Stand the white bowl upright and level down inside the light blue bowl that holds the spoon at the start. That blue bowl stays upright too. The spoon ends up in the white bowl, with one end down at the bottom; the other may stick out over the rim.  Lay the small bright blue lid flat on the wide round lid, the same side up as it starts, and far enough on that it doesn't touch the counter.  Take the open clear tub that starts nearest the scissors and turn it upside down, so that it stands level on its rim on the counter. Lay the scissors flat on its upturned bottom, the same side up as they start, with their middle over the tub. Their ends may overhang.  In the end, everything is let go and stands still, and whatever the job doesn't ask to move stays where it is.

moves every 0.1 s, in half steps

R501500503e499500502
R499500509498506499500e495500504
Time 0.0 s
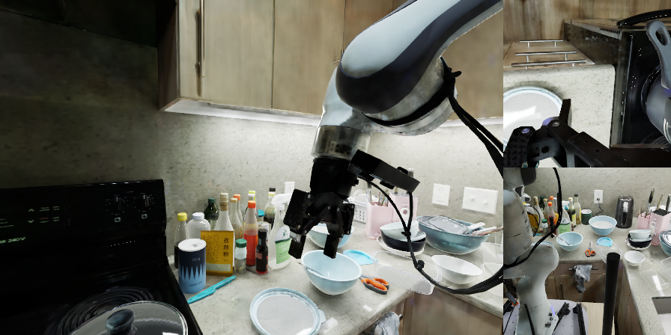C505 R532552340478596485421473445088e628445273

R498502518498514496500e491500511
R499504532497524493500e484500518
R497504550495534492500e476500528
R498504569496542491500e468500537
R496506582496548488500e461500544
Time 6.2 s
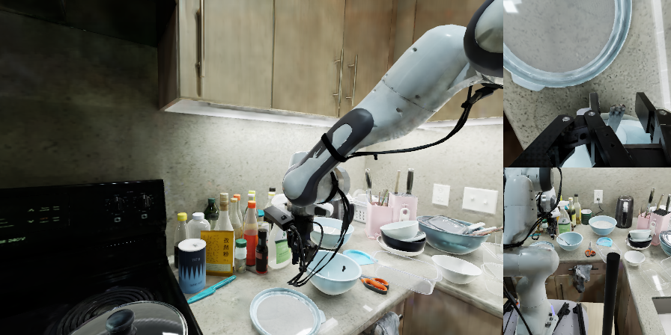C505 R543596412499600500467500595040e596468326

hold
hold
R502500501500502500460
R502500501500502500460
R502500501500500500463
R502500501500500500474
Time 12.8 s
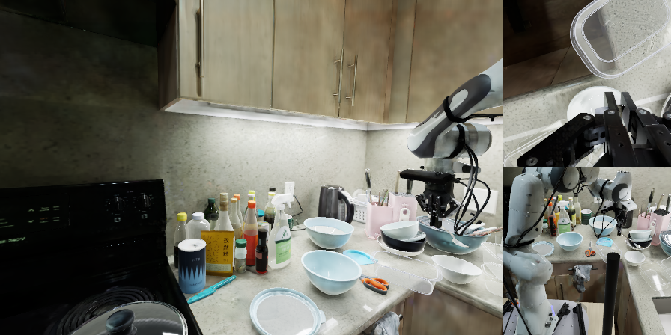C505 R660566428500600499472501596011e634457320

R518502502502494504490
R485500505502494504490
R480500506502494504490
R482500506502496504490
R487500506
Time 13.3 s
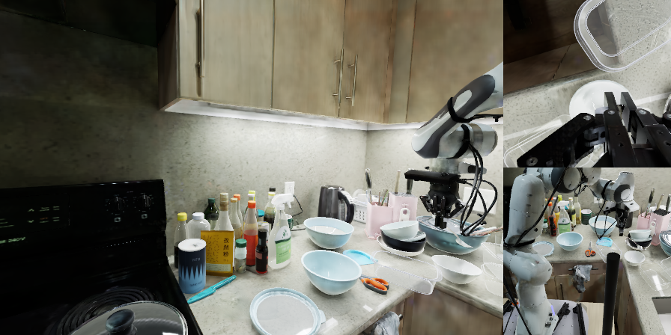C505 R662566428500600499471501596011e635457320

R490500505
R493500503
R496500502
hold
hold
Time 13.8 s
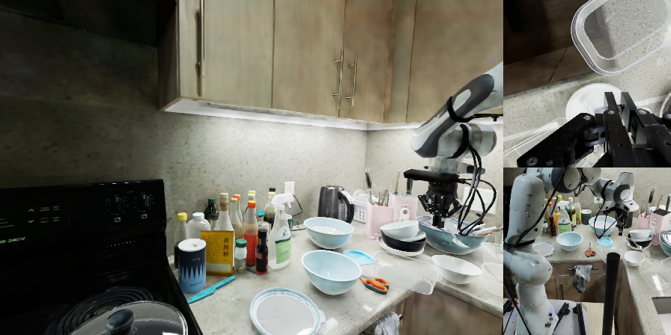C505 R660566429499600500470500595011e635457320

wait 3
R491528495
R481558488
R479570485
R474584482
R475582483
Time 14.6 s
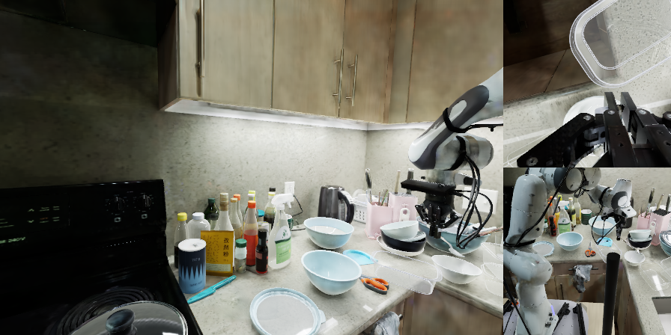C505 R658576428498600500468499595011e635458322

R477574484
R485550486
R490540489
R494534491
R494534494
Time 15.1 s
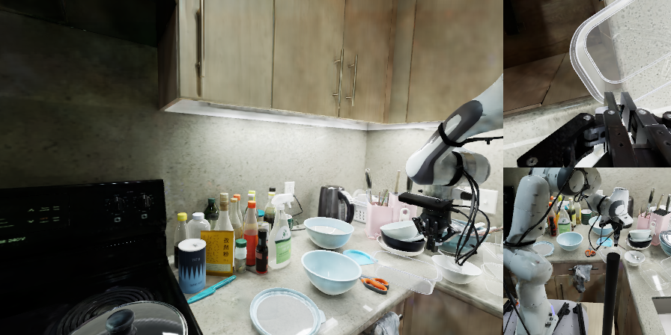C505 R656586426498600500467499595011e635461326

R494532494
R494530494
R494524494
R496522495
R496520495
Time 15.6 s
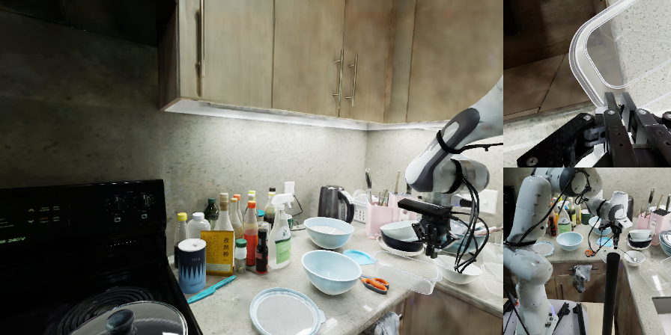C505 R655591426498600500467499595011e635462328

R494520494
R494516494
R494510494
R496506495
R496506495
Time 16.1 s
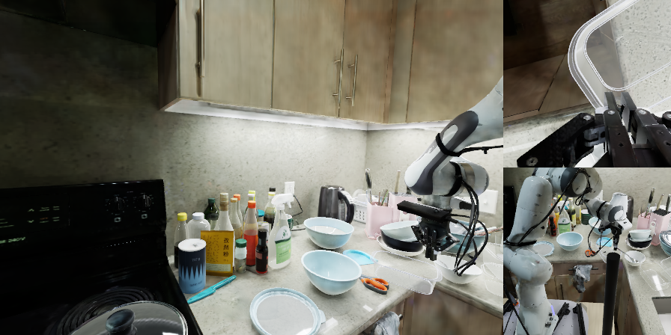C505 R655593426498600500468499595011e635463329

R496506495
R497506493
R497504493
R500502496
hold
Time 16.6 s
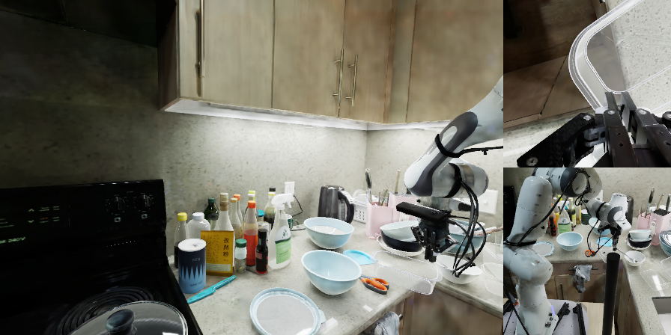C505 R654594426498600500470500595011e635463329

hold
R504498500
R504498500
R504498500
R504498500
R504498500
R503498499
R503498499
R503498499
R503498499
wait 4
R500498500500500500521
R500498500500500500521
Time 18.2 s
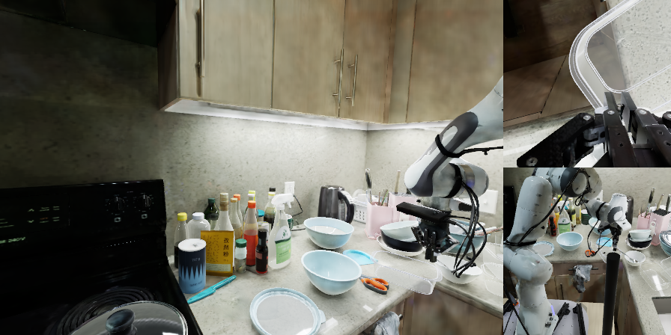C505 R655594426499600500470500595011e635463329

R500498500500500500521
R500498500500500500511
hold
hold
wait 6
R500458496502500501500
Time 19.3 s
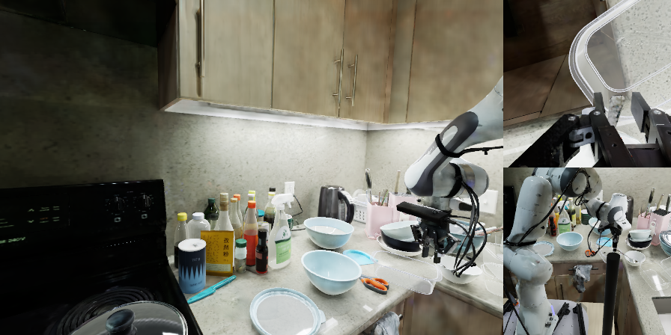C505 R655593426499600500470499595032e635462328

R501418491504502500500
R529428480515512502500
R554456462525520506500
R548486459522520506500
R559514454525520508500
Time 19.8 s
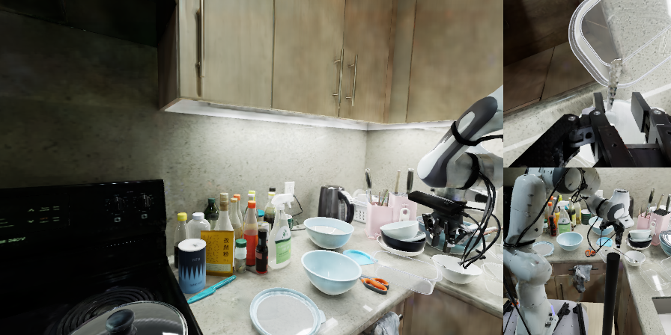C505 R662584424499599512478488597032e636457320

R561524458530522509500
R549520467525516506500
R551518466525516506500
R546514472527516505500
R543512475527514505500
